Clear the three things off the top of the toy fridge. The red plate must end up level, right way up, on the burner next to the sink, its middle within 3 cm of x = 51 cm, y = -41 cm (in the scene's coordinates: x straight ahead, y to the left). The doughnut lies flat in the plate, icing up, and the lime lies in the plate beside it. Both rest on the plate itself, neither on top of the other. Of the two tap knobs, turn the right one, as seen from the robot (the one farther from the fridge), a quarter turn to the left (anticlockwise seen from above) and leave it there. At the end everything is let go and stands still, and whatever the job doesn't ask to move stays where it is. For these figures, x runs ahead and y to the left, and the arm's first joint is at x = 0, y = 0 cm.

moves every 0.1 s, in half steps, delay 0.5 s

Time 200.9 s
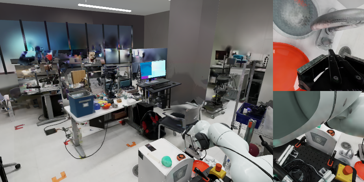C518 R612767542458591500421464550000e616633451

R501328404508456486500
R498332395510454486500
R492338388512450486540
R490344386512450486540
R484354385514450485540
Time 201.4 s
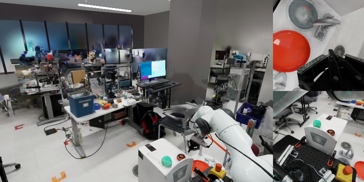C518 R619736541462592497414465536000e613607448

R482362389516450487540
R476372388518450487540
R470376390520450486540
R456386388520448488540
R442392389523448490540
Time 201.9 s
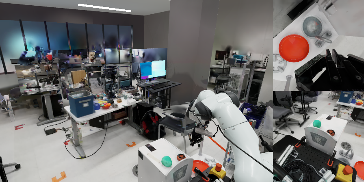C518 R617710524471595491404472508017e606581435

R421404388523450490531
R405414389523452492522
R383430393521456494513
R371442401522458498500
R363458413520464498500
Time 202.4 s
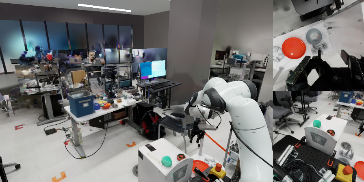C518 R611689502485598488405482473062e607558412

R361468425520468498500
R369480438518474499500
R377486451516480499500
R390492463512490500500
R397494472511496502500
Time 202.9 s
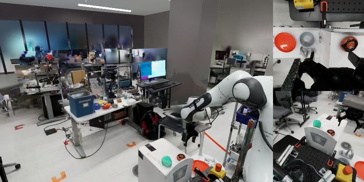C518 R589677476498600492422493438089e622546389

R409496482509502503500
R417498488509506503500
R428502497507508503500
R436506503507508505500
R447510511507508505500
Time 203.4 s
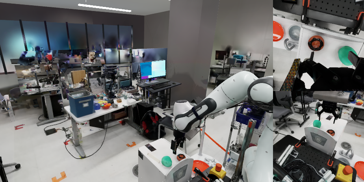C518 R566676460502600497433498425089e625545383

R454510516505510505500
R463508523505510505500
R470504528503510506500
R475500531503510506500
R477498532503510506500
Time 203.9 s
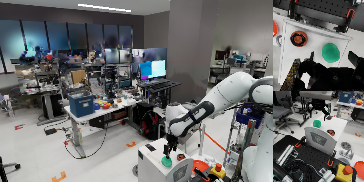C518 R555677452502600498435500424089e622545383

R475498533505508505500
R477498532505508505500
R481498530503508504500
R486498525502506502500
R493500518
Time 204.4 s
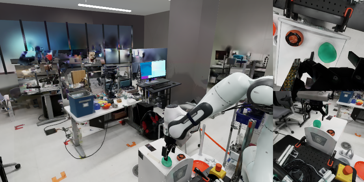C518 R553678451502600498434500424089e621545383

R498500511
hold
hold
R501498496
R501498496
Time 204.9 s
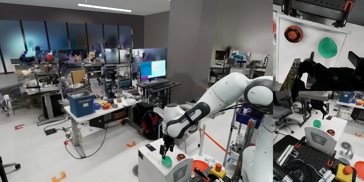C518 R550678455500600500432500427089e619545384

R501498496
R501498496
R501498496
R501498496
R501498496
R501498496
R501498496
R501498496
R504498497
R504498497
R504498497
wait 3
R498514500
R496530503
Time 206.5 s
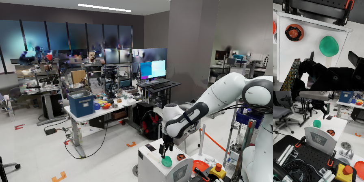C518 R550678455500600500431500427089e618545384

R495546505
R493560507
R494566509
R494566511
R494560511
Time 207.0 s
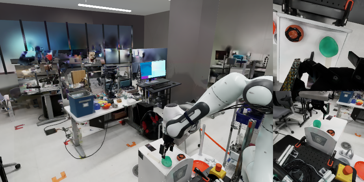C518 R550678455499600500431500427089e618545384

R494554511
R494544509
R492538510
R491528508
R491522508
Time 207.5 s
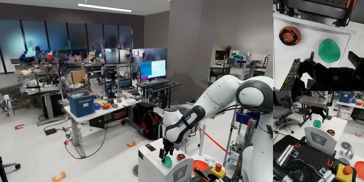C518 R550686454499600500431499428089e612546386

R491516508500496498460
R491514508500496498460
R491512508500496498460
R491512508500496498460
R492512510500498498460
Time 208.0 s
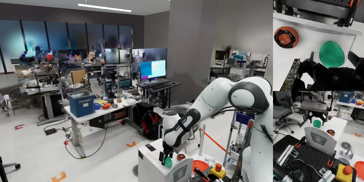C518 R551691454499600500430500428089e608547388

R494510509500498498460
R499510506500500498460
R501508506500500498460
R505506503500500500460
R505504503
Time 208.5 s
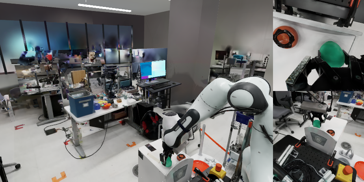C518 R550691455499600500431500427055e607548388

R506504501
R506506501
R506506501
R509486505
R511468506
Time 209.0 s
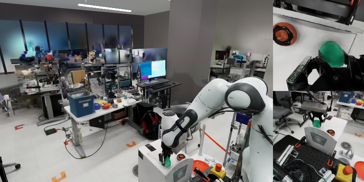C518 R549692455500600500432500427055e606548389

R527444517
R545422524
R576408541
R601402555
R626414571
R642430580
R652450587
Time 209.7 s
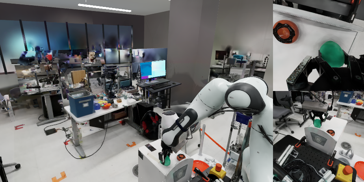C518 R549689458500600501432500426055e608548389

R652466589
R648480591
R642492592
R636508600
R630520605495500497490
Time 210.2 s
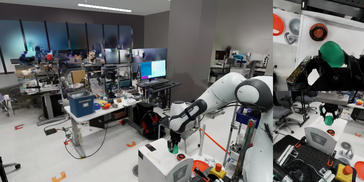C518 R569678474499600501431500427055e618546388

R625538610495500495490
R620550615495500495490e413556603
R612566618495500495490e412574619
R605578623495498493490
R595592623495498493490
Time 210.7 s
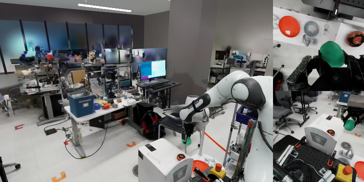C518 R596677493497600502432500427055e617548395

R587604623495498495490
R578614618493500497490
R573620615
R570626607
R565630602
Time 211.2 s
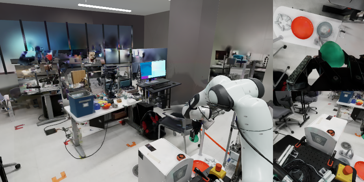C518 R617689514499600503431501427055e607560413

R558638585
R551642570
R538644556
R529642550
R521632547
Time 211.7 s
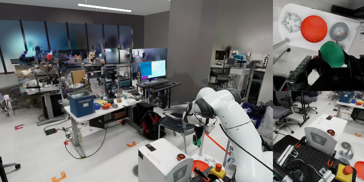C518 R631714531501600501432501427055e604582435

R516624546506500501490
R512610545506500501490
R510598543508500501490
R510584543508500501490
R510574543508500501490
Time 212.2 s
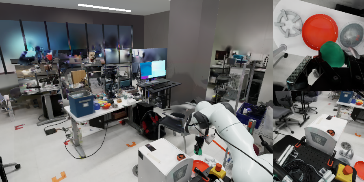C518 R638741536500600497432498427055e609604447

R507558541506502501490
R507548541506502499490
R505534542506504499490
R505524540506504499490
R502510536506504499490
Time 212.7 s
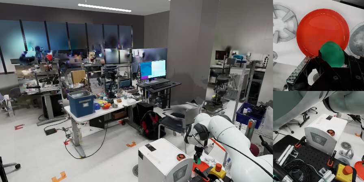C518 R639767536500600497432498426055e614626451

R504500534506504499490
R504490532504504499490
R505486530504504499490
R505486526
R504486524
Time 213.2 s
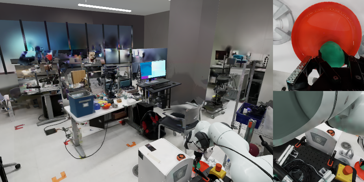C518 R640778538500600498433498426055e616637451

R504486522
R506486521
R505486517
R506490511
R505492503
